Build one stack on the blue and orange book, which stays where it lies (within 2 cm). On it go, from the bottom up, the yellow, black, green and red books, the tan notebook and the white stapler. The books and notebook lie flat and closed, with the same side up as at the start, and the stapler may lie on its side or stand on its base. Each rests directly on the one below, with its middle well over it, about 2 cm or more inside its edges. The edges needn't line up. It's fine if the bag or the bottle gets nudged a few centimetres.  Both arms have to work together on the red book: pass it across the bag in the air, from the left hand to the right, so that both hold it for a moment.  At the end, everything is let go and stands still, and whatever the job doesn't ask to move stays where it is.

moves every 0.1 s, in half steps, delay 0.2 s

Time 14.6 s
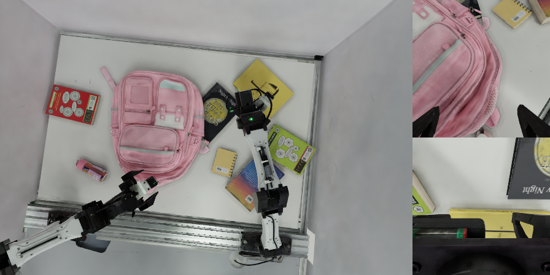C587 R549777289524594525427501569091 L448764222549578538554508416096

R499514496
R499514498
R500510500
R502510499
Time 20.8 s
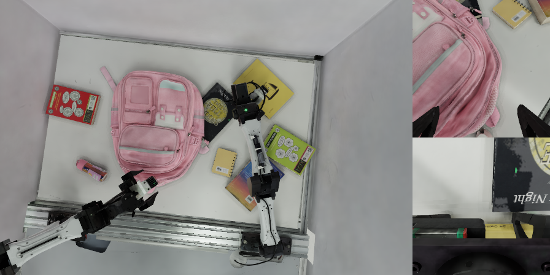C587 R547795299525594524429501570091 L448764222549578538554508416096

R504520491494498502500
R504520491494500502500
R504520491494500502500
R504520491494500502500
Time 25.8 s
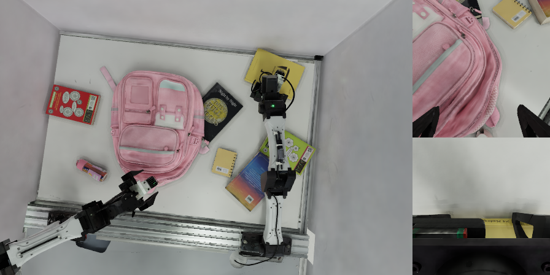C587 R568795313521589541409502541091 L448764222549578538554508416096

R517482532514480498500
R522482533516478500500
R527482536518474499500
R527484536521472500500
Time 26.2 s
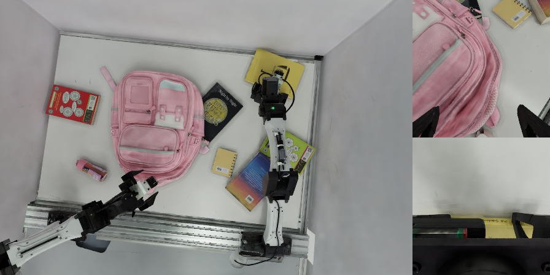C587 R569795313521587545407504536091 L448764222549578538554508416096

R524486533520472498500
R525488530522474498500
R527490528520476498500
R526492526518478497500
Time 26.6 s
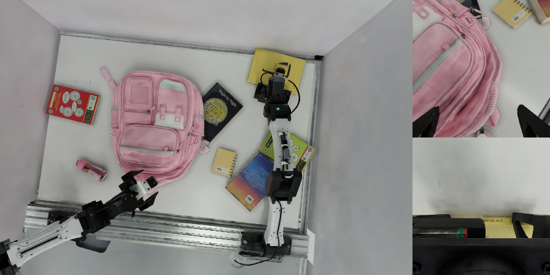C587 R571795316515585550403502526091 L448764222549578538554508416096

R525494524514480498500
R525496522512480499500
R525500522512482499500
R519500522511484501500
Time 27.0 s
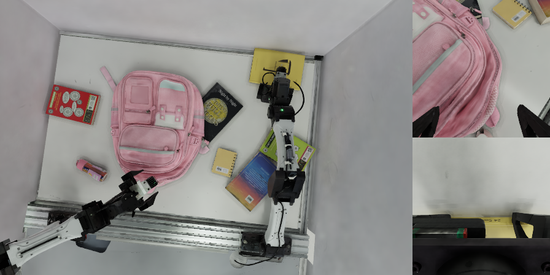C587 R573795318511583555402501518091 L448764222549578538554508416096

R514500519511488501500
R509500516508490500500
R508500514508492500500
R506500515508494500500
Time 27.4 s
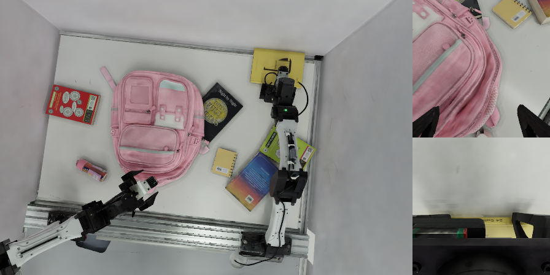C587 R575795318508582556401501513091 L448764222549578538554508416096

R506500515508494500500
R506500513508496500500
R505500511506498500500
R505500511506498500500
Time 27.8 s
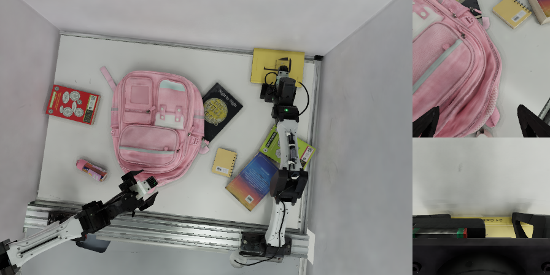C587 R576795319507582557401501511091 L448764222549578538554508416096

R503498510506498500500
R503500510
R505500509
R505500509
R505498509
R505500509
R505500509
R505500509
R504492513508496498500
R502488516512492497500
R501480518515490496500
R500474521517486495500
R499468525519484495500
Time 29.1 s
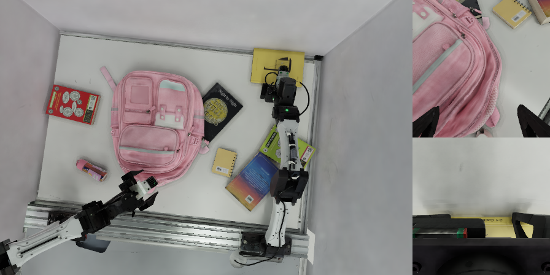C587 R576795319507582557401501511091 L448764222549578538554508416096

R497462528521480494500
R496456530523480493500
R495450535527478492500
R495442535531476483500
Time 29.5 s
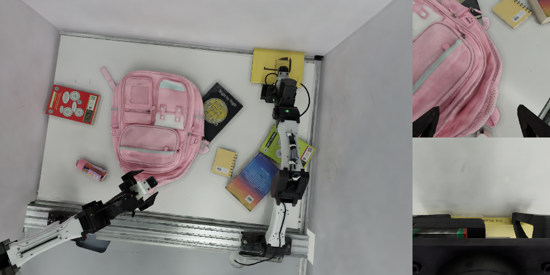C587 R576795319505581559400501508091 L448764222549578538554508416096

R495432535532472474500
R496424537538476466500
R495418541540480458500
R496414545543488453500
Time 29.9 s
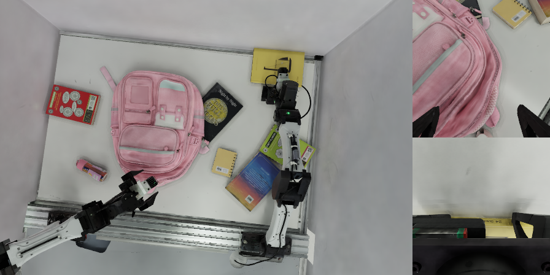C587 R576795318503579561400501503091 L448764222549578538554508416096

R499412548546496448500
R502414551547502445500
R504416553547506445500
R506418557545508446500
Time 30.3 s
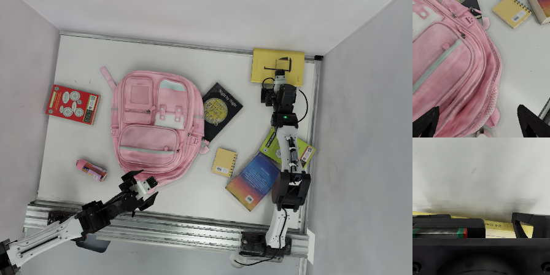C587 R576793318512573568401516500091 L448764222549578538554508416096

R506422557544508448500
R506426557539504447500
R506432557535502453500
R507440554527502455500
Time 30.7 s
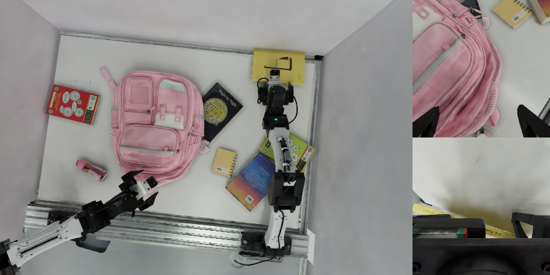C587 R577790320532562571408539507091 L448764222549578538554508416096

R503450547518504460500
R500460531505506467500
R497470518498506478500
R491480507494504485500
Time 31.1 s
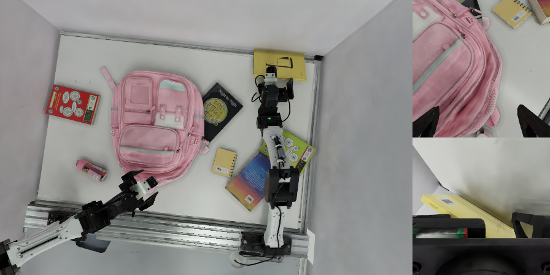C587 R580787324548549573420558514091 L448764222549578538554508416096

R491484496491504490500
R492488492488506493500
R490488488486506494500
R491490482483508492500
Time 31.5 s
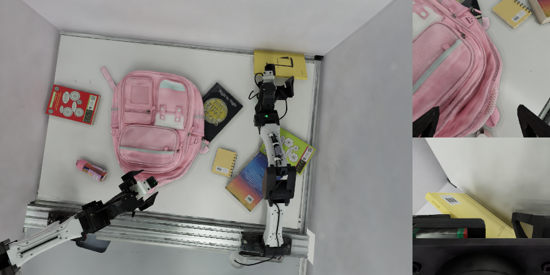C587 R581787325553547571424564514091 L448764222549578538554508416096

R489492482486508494500
R489492484488506495500
R492492486491506496500
R492492486491504498500
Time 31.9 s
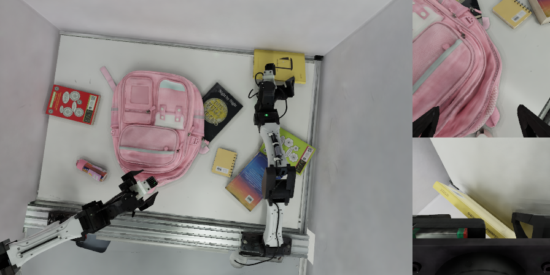C587 R581787324555548568426566514091 L448764222549578538554508416096

R490492486491504498500
R488492487491504498500
R490494488493504498500
R491494490494502500500
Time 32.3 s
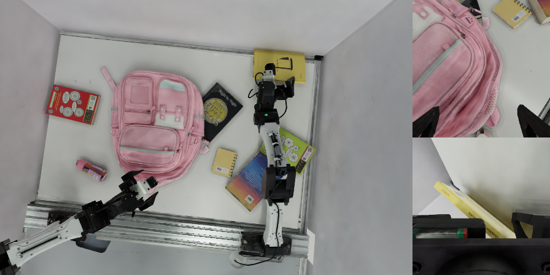C587 R581787324557548567427567513091 L448764222549578538554508416096

R492494494
R495494495
R495494497
R496494499
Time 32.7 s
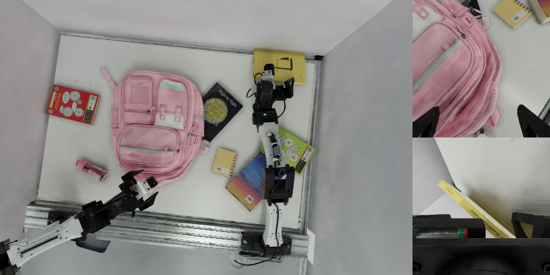C587 R581787323558549565428569513091 L448764222549578538554508416096

R496496499
R496496499
R496494499
R496496499
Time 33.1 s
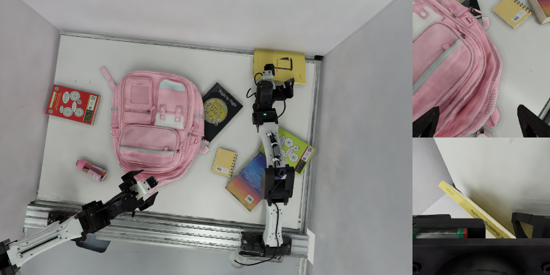C587 R581787322559549564428568513091 L448764222549578538554508416096

R496496501
R497496503
R497496503
R497494503
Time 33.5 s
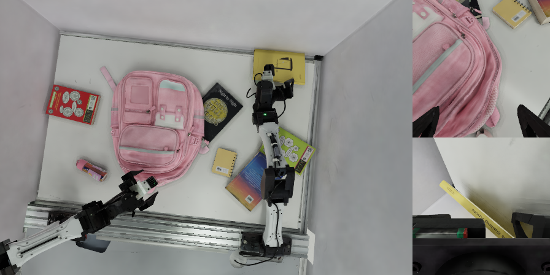C587 R581787322558550564428568512091 L448764222549578538554508416096

R499494502
R496492507497490488500
R495490512490482478500
R491490519486472471500
R490490524482466466500
R487490529484460465500
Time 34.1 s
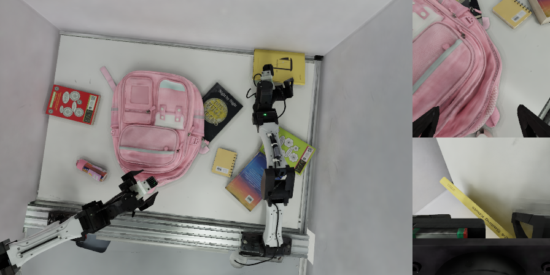C587 R580787323557550565431572505091 L448764222549578538554508416096

R488490530486456465500
R486492531488454466491
R486492533491452467491
R484492533493450469484
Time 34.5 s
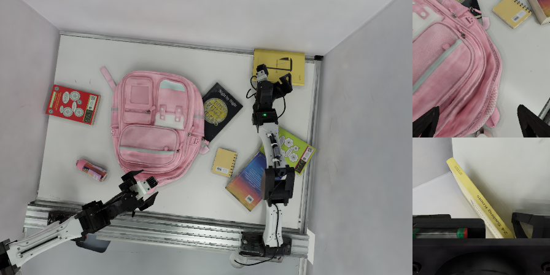C587 R578786324553549570442580488089 L448764222549578538554508416096

R487488535496450470490
R489488536500448471483
R494484537503448472489
R495488535507448473476
